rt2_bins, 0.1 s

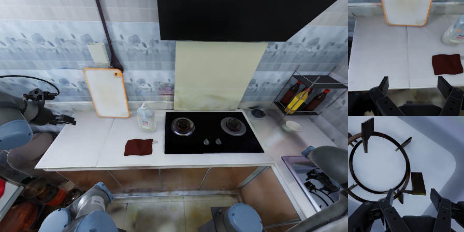R 192 -1044 112, 0 1 -100, 86 51 0, 71. L 374 433 559, 47 -5 -88, -4 -100 3, 88. Camera -71 -68 1054, 70 -4 -71, -4 -100 2

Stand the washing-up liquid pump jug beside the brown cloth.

0 128 128 145 128 128 128 48 128 128 128 128 128 128 0
